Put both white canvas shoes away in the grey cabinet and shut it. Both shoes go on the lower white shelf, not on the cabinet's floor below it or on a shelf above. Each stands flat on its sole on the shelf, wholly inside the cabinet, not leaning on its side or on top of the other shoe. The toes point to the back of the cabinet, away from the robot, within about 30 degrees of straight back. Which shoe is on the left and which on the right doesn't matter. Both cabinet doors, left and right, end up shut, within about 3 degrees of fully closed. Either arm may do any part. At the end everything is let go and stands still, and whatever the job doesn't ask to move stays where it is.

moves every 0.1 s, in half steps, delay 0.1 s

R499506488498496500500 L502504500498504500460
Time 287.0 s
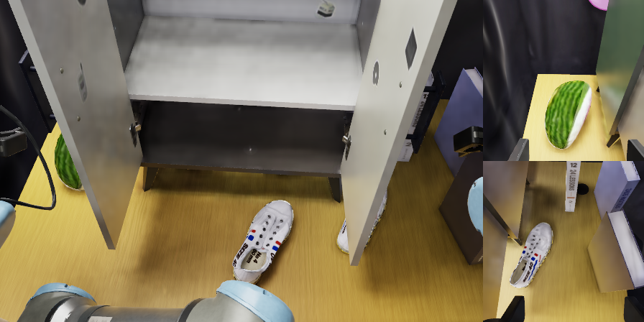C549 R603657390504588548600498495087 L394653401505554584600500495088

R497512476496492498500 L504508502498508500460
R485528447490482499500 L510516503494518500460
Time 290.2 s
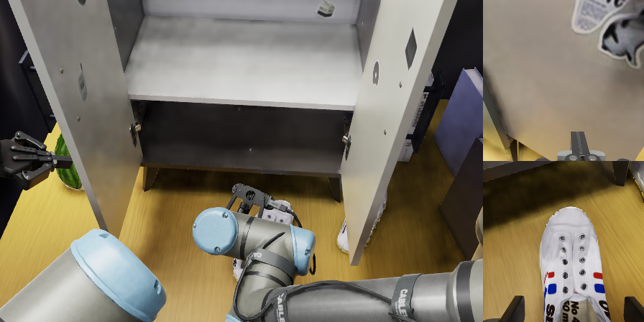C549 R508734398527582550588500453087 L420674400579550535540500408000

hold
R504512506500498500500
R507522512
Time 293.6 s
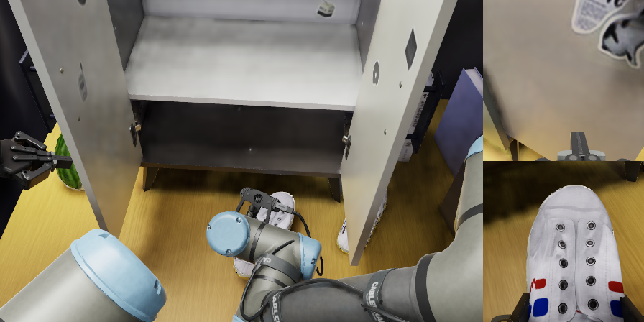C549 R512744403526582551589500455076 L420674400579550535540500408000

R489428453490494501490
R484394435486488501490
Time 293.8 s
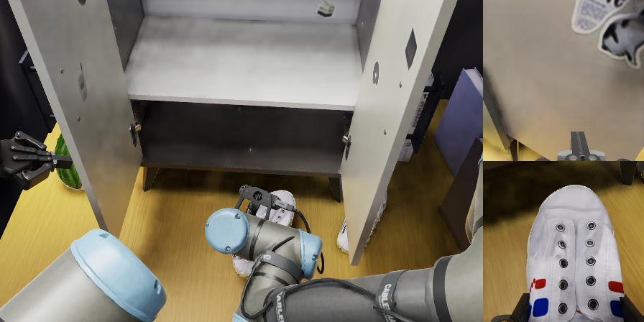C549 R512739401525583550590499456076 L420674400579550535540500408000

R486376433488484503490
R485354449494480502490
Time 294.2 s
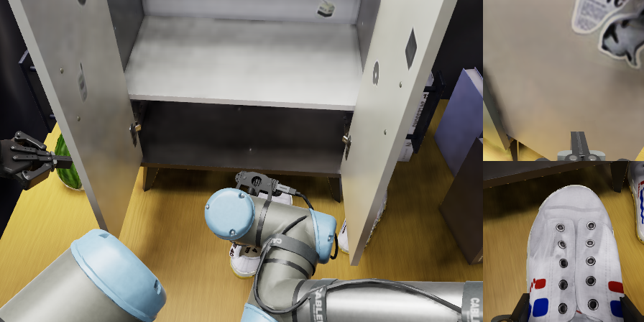C549 R509716390520586547594497466076 L420674400579550535540500408000

R494340504510474503490
R501340522514476503490
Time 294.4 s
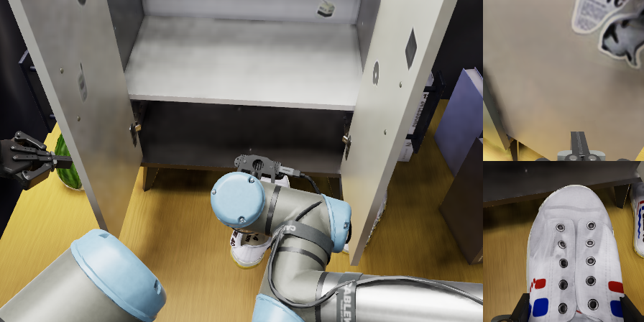C549 R509698390513585552597500475076 L420674400579550535540500408000

R506344530514476503490
R513350551512480501490
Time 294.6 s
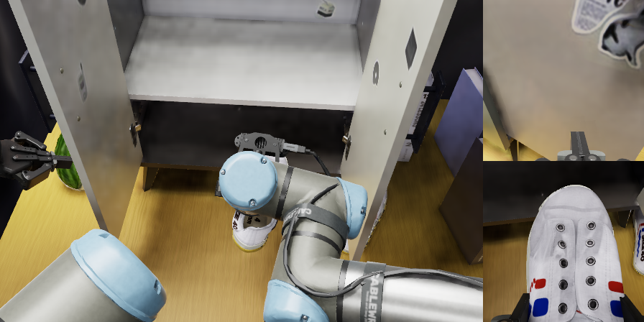C549 R509687392510583555598501481076 L420674400579550535540500408000

R516356567510484499490
R514386601504494496490
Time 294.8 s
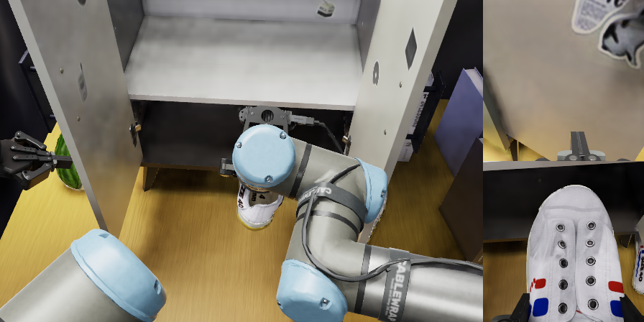C549 R510673396505581559599502487076 L420674400579550535540500408000

R512414624
R507452648496504496490
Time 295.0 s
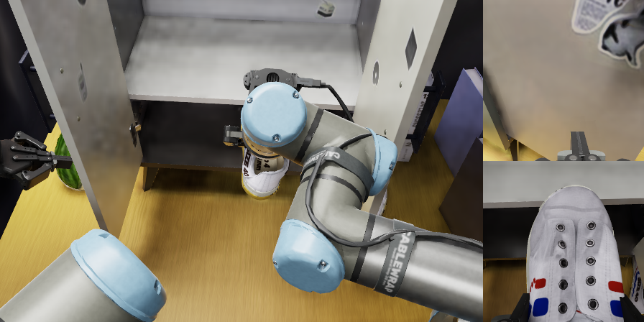C549 R511663405505580560599501490076 L420674400579550535540500408000

R506470656494502498490
R510492658494504498490
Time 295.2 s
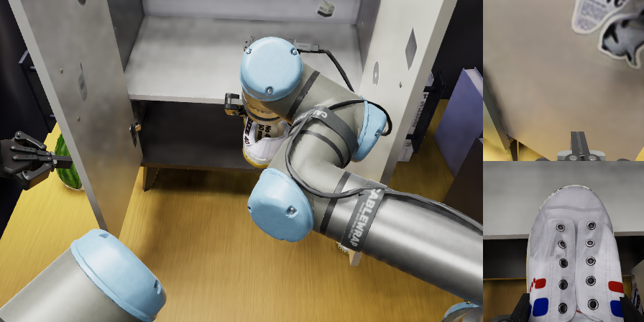C549 R512658419507580559599500489076 L420674400579550535540500408000

R514498659
R522506659
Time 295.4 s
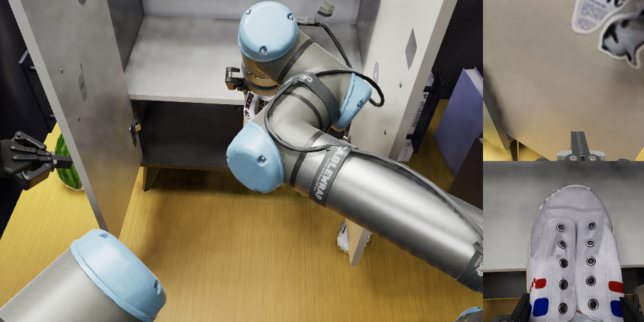C549 R513657433507582557599500488075 L420674400579550535540500408000

R524510659498502500490
R529520650
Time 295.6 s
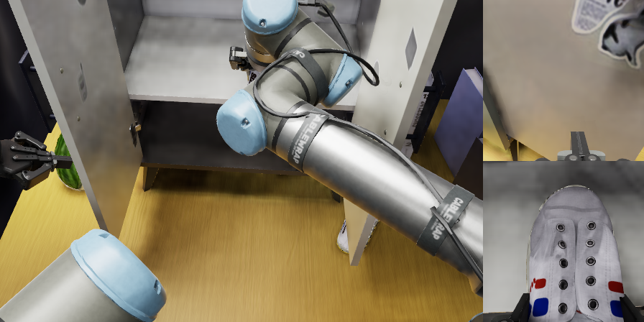C549 R515658448508582557599500487075 L420674400579550535540500408000

R531524644
R529538612
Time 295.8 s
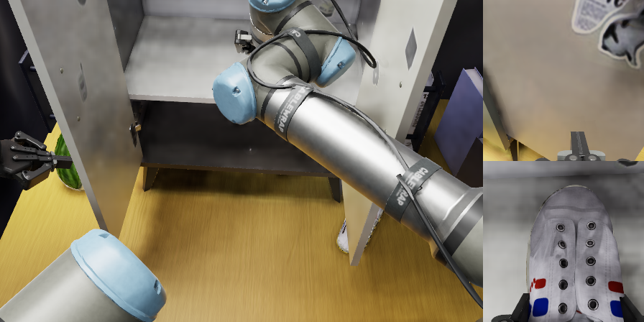C549 R517659461508582557599500486075 L420674400579550535540500408000

R521544585
R511544541
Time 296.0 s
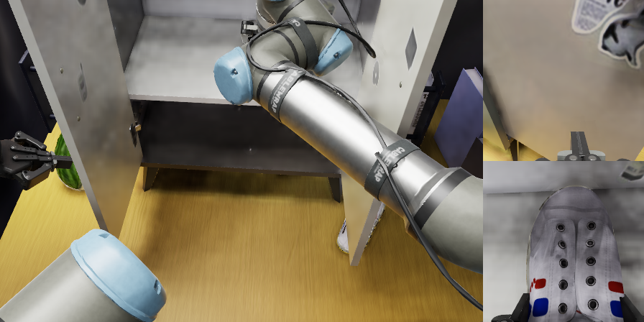C549 R520662471508582557599499486075 L420674400579550535540500408000

R503536522
R500522504
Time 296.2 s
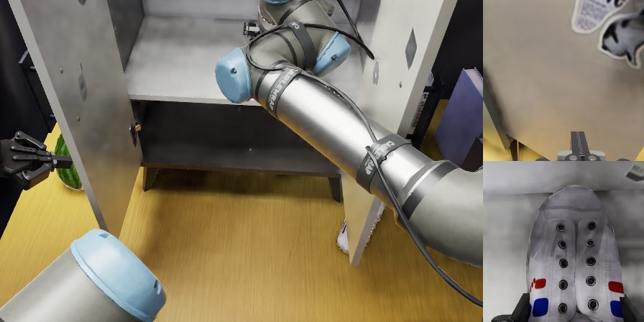C549 R521666475508582557599500486075 L420674400579550535540500408000

R500514502
R502504500
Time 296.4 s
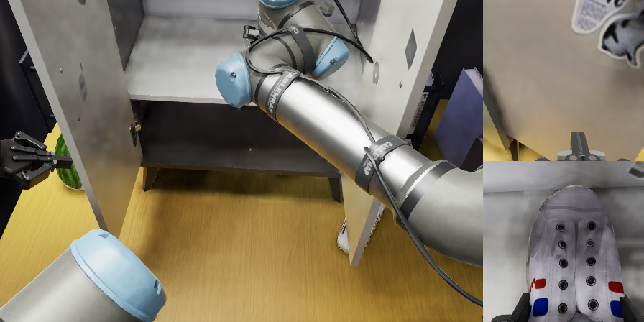C549 R521668475508582557599500486075 L420674400579550535540500408000

R502504500
hold
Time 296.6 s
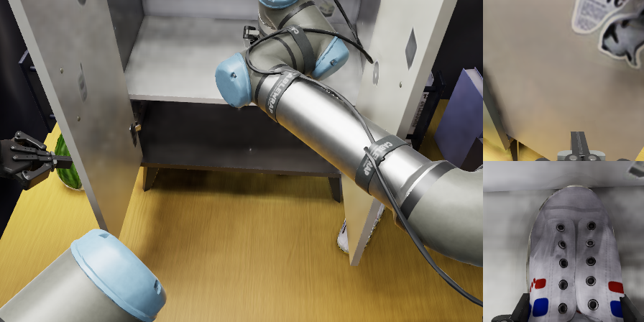C549 R521668475508582557599500486075 L420674400579550535540500408000

hold
hold
R500502500500500500514
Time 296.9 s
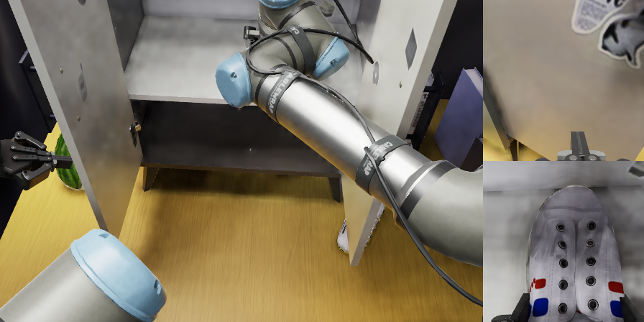C549 R521668475508582557599500486075 L420674400579550535540500408000

R500500500500500500512
R500500500500500500512
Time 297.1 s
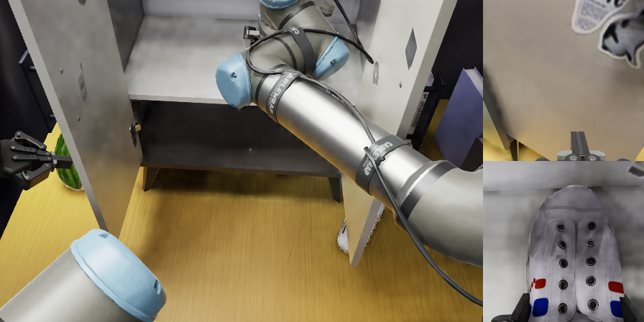C549 R521668475508582557599500486077 L420674400579550535540500408000

R500498500500500500509
R498486496
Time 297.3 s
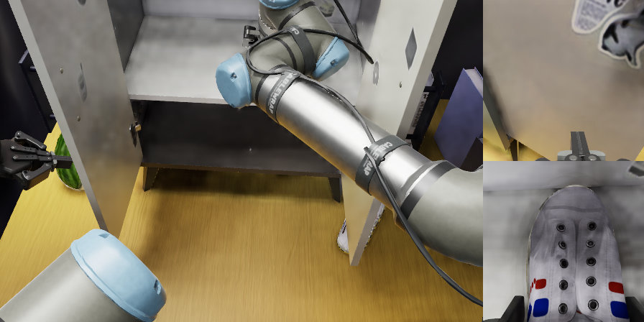C549 R521668475508582557599500486087 L420674400579550535540500408000

R498474494
R495444480
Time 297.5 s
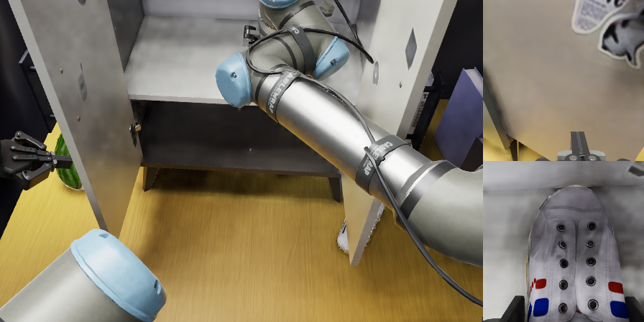C549 R521667475508582556599499486087 L420674400579550535540500408000

R490420469
R478406431500494500500
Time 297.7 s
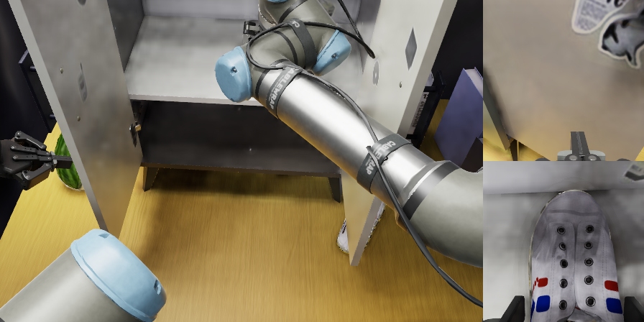C549 R521663473508582556599499486087 L420674400579550535540500408000

R470410404500490498500
R464434370498482494500
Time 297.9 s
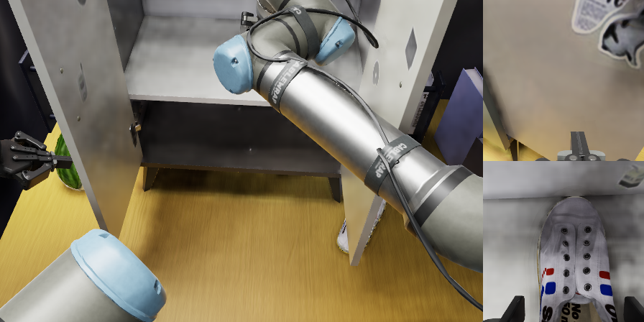C549 R518653465507583556599499489087 L420674400579550535540500408000

R463458358498480492500
R467484350495474490500
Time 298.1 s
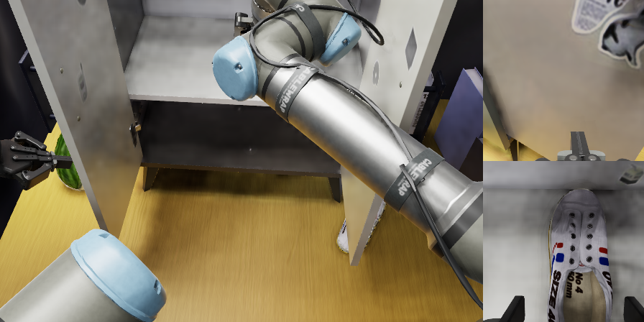C549 R515649456506583556600497493087 L420674400579550535540500408000

R471492348496472492500
R483504347496470492500
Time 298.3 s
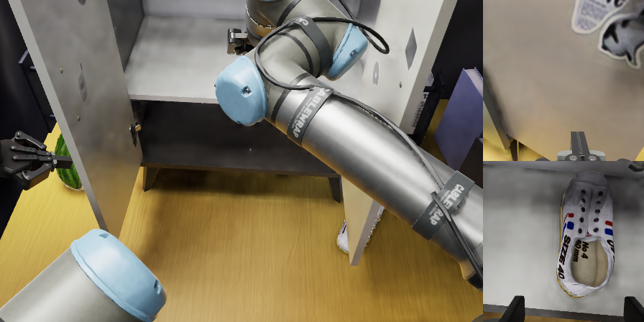C549 R512648442504583555600494502087 L420674400579550535540500408000

R488510344496470494500
R499516346496466494500
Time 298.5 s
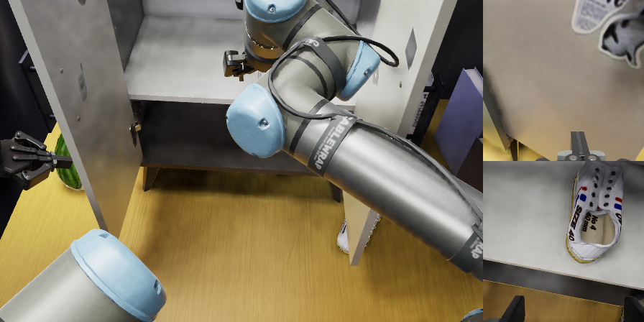C549 R511648428501584554599492511087 L420674400579550535540500408000

R505518345494464496500
R513520347492462498500
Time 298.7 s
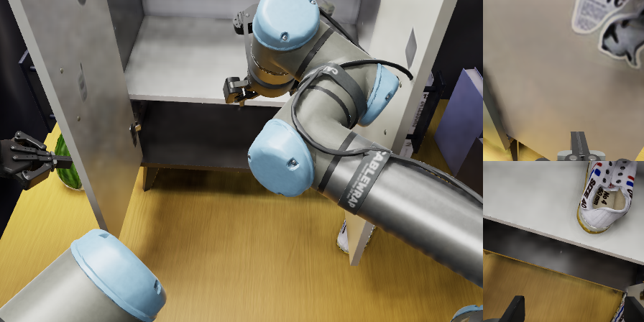C549 R511650414497585552597490522087 L420674400579550535540500408000

R519520347490460501500
R527520350488458505500
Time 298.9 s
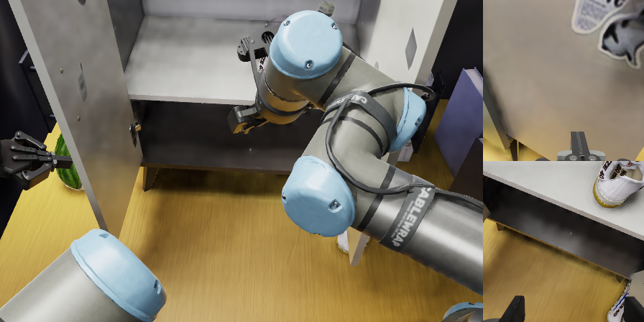C549 R512652400491587549594491533087 L420674400579550535540500408000

R533518350487454509500
R543516355485452511500
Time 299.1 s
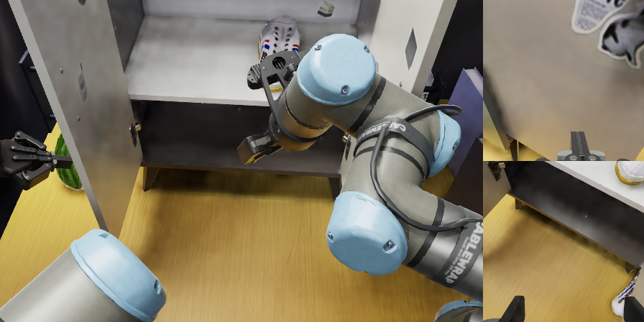C549 R514654387483588544589493546087 L420674400579550535540500408000

R551516359485448511500
R566516370485446513500
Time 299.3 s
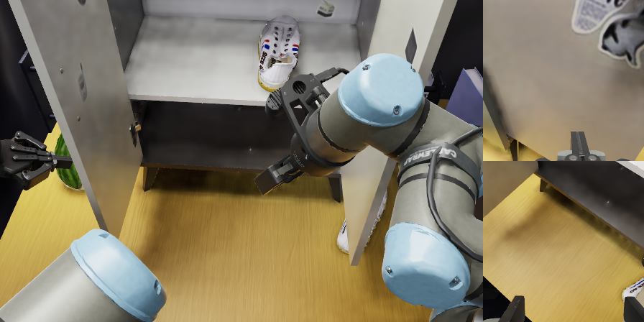C549 R518655374474589537580499559087 L420674400579550535540500408000

R579518377485444513500
R592522402489448513500
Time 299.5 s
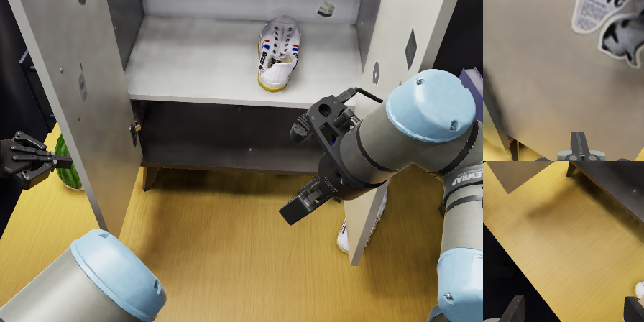C549 R524657362465590527569505572087 L420674400579550535540500408000

R599526422493452510500
R589524454499464510500
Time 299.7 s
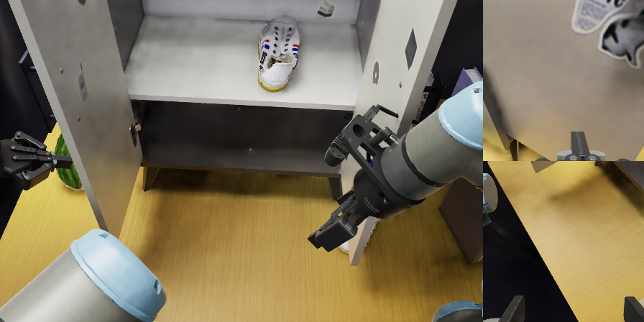C549 R533659353458589517556510582087 L420674400579550535540500408000

R574520471501474510500
R549514489502486508500
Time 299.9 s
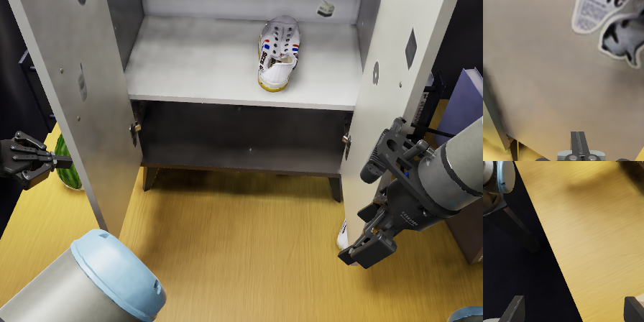C549 R541661349453588512546513588087 L420674400579550535540500408000

R534510494502490506500
R514504499
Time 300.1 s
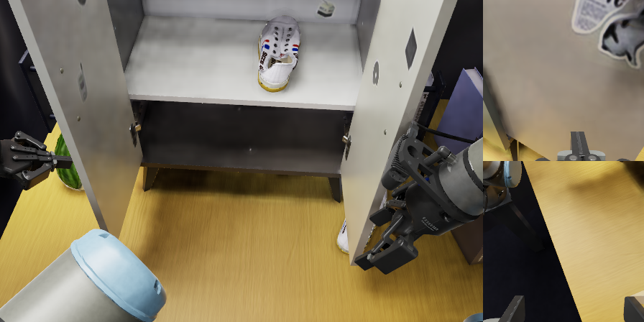C549 R545662348451586510542513590087 L420674400579550535540500408000

R506502500
hold
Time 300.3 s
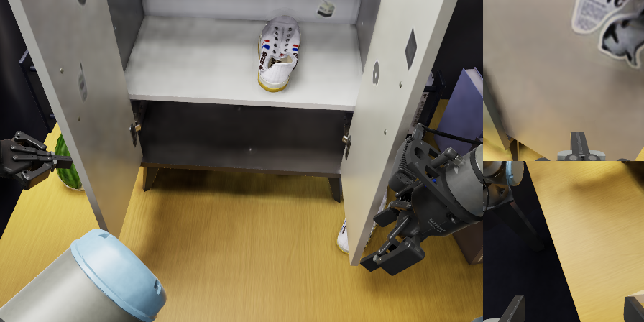C549 R547663348450586510540513591087 L420674400579550535540500408000

hold
R508502500502500502460
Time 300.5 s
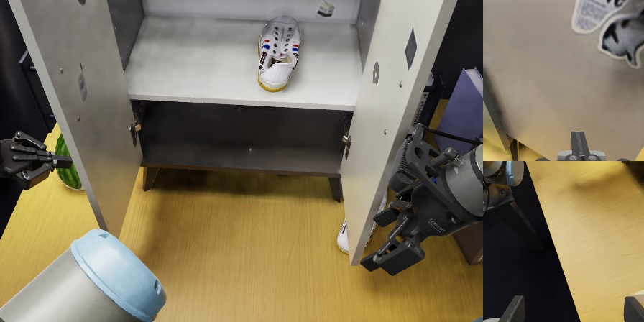C549 R547663348450586510540513591087 L420674400579550535540500408000

R516504501504498504460
R537510508508498507460
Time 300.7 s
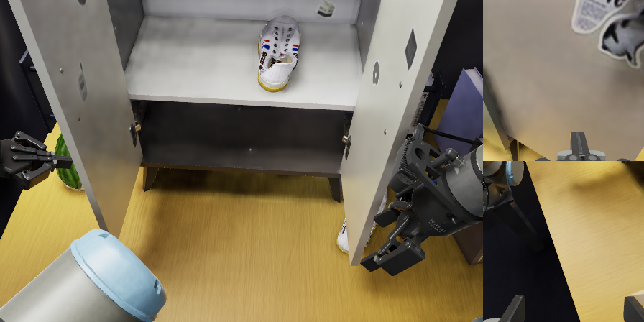C549 R547663348450586510540513591078 L420674400579550535540500408000

R549514513511498511460
R568522536519506517460
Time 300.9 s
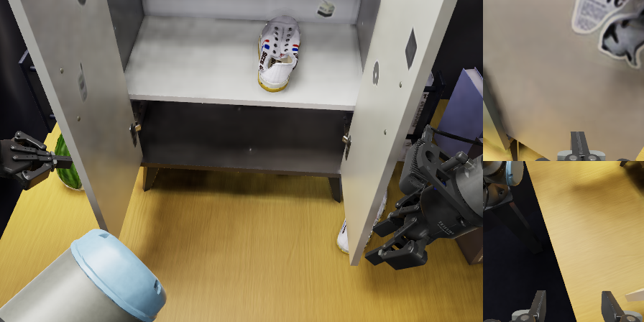C549 R551664349448584512539511591050 L420674400579550535540500408000

R575526553525514520460
R579526585529522522468
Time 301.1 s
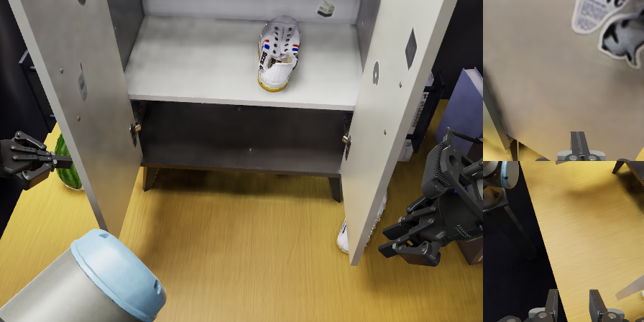C549 R557666352443580518540508591023 L420674400579550535540500408000

R576524602528524524485
R566520622524520529492
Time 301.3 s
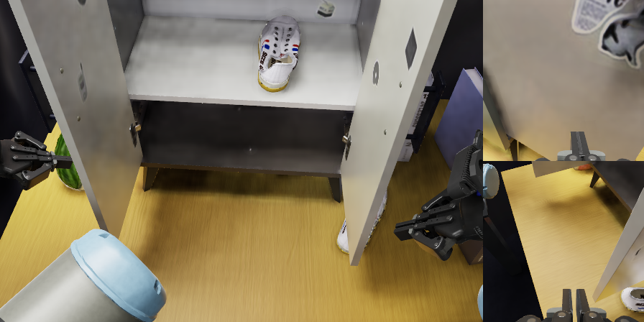C549 R564668360439574530546502589004 L420674400579550535540500408000

R560518629522514531500
R532518626520508531500
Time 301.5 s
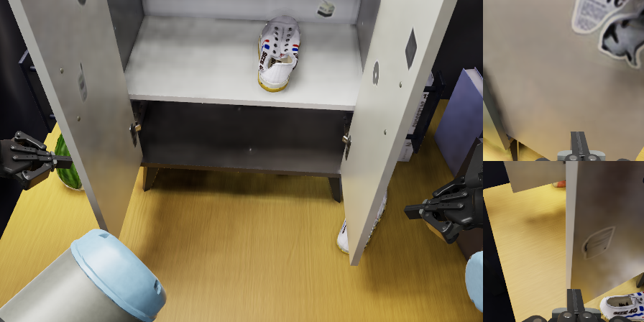C549 R570670371435565539552500586000 L420674400579550535540500408000

R513520615518504529500
R466514570511500519500
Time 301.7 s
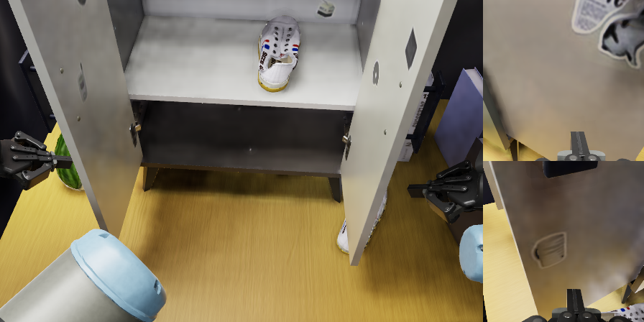C549 R573671383430556545553500584000 L420674400579550535540500408000

R438506532505500510500
R426500503
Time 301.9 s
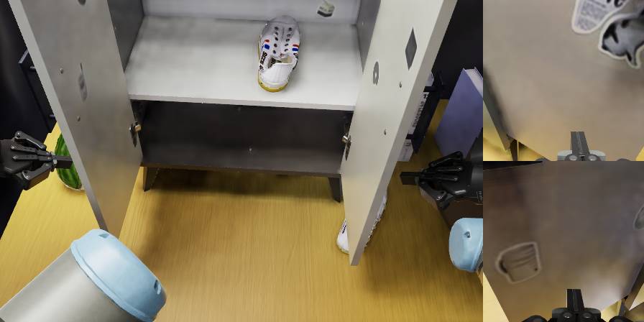C549 R570673389427550546554500584000 L420674400579550535540500408000

R442500502
R450500501500506500500
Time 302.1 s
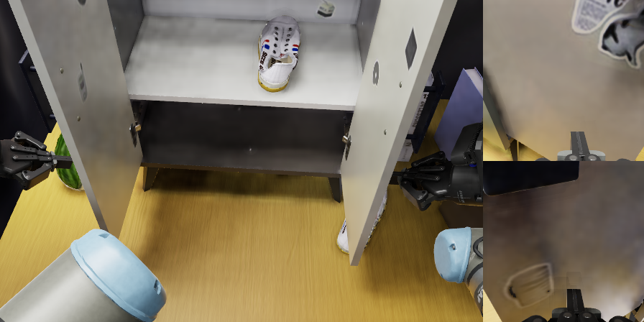C549 R563673389427550546554500584000 L420674400579550535540500408000

R446500501500510500500
R436500506500516500500
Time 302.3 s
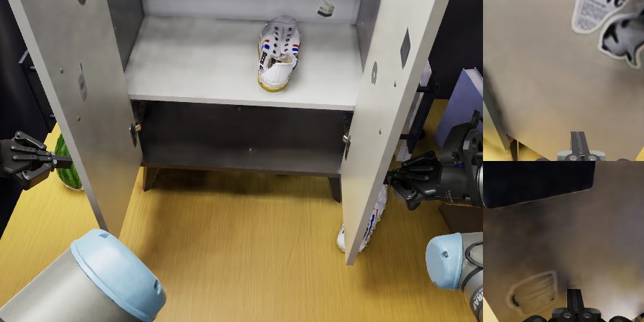C549 R559673390428550548555500583000 L420674400579550535540500408000

R429500510500518500500
R423498517500520500500
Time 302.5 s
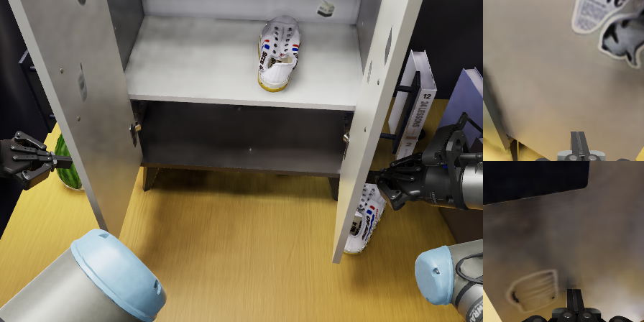C549 R553673390430550552560500580000 L420674400579550535540500408000

R425498521500518500500
R426498531500518500500
